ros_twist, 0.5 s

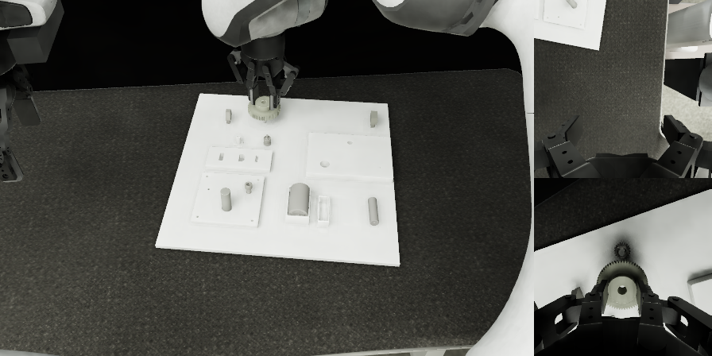R 663 -35 67, 0 0 -100, -50 -87 0, 31. L 323 255 296, -4 -1 -100, -100 -1 4, 85. Camera -124 14 706, 67 -4 -74, -8 -100 -1

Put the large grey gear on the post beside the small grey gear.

right_twist: {linear: {x: 0.000, y: 0.000, z: -0.011}, angular: {x: 0.00, y: 0.00, z: 0.00}}
right_gripper: {position: 0.000}
left_twist: {linear: {x: 0.000, y: 0.000, z: 0.000}, angular: {x: 0.00, y: 0.00, z: 0.00}}
left_gripper: {position: 0.085}
